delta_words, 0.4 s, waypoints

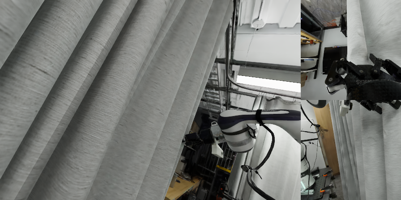R 183 -28 838, -64 58 50, -61 0 -79, 88. Camera 474, -9 -20 97, 91 -41 0

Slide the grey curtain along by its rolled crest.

R right 1 tipaway 0 close 40
